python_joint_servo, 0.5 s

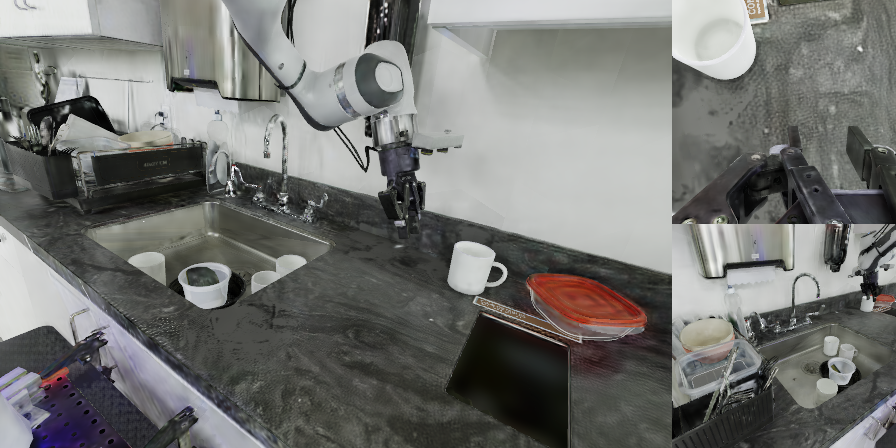R joints 1 27 -21 -100 -12 127 -93, 616 -266 121, -6 -34 -94, -99 15 1, 36. Camera 16 -456 360, 80 48 -37, 54 -84 8
arm.servo_j([0.020, 0.467, -0.369, -1.753, -0.217, 2.223, -1.625])
arm.gripper.move(0.036)

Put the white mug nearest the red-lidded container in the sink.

arm.servo_j([-0.019, 0.584, -0.392, -1.590, -0.296, 2.247, -1.709])
